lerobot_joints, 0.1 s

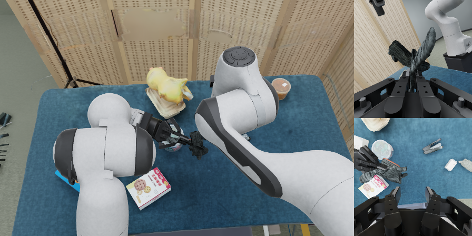R joints 17 -20 6 -130 2 111 -20, 410 -68 370, 2 0 -100, -5 -100 0, 47. L joints -14 33 20 -117 -71 71 136, 443 46 199, -39 -92 -5, -82 37 -43, 7. Camera -19 53 1181, 49 2 -87, 0 -100 -2
{"right_j1.pos": 17.2, "right_j2.pos": -20.3, "right_j3.pos": 6.3, "right_j4.pos": -130.0, "right_j5.pos": 1.9, "right_j6.pos": 110.7, "right_j7.pos": -19.8, "right_grip.pos": 55, "left_j1.pos": -13.8, "left_j2.pos": 33.4, "left_j3.pos": 20.1, "left_j4.pos": -117.0, "left_j5.pos": -70.7, "left_j6.pos": 70.9, "left_j7.pos": 135.6, "left_grip.pos": 8}

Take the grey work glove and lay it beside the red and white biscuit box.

{"right_j1.pos": 17.0, "right_j2.pos": -20.8, "right_j3.pos": 6.0, "right_j4.pos": -129.4, "right_j5.pos": 1.9, "right_j6.pos": 109.0, "right_j7.pos": -20.1, "right_grip.pos": 55, "left_j1.pos": -15.6, "left_j2.pos": 26.5, "left_j3.pos": 24.6, "left_j4.pos": -125.1, "left_j5.pos": -68.4, "left_j6.pos": 77.8, "left_j7.pos": 126.0, "left_grip.pos": 0}
